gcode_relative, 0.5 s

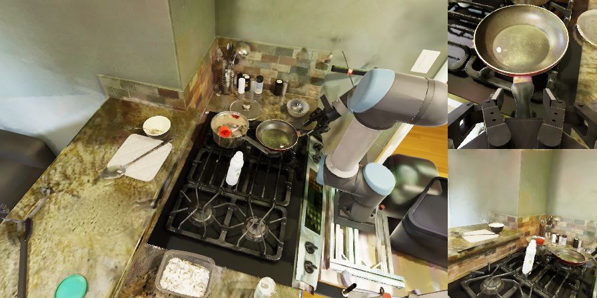R 250 -293 119, 61 23 -76, 34 -94 -1, 56. Camera 393 680 1025, 18 -62 -76, -96 -28 0

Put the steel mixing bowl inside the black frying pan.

G91 G1 X20.0 Y-103.3 Z23.6 A-17.7 B18.7 C-7.1 S55.6
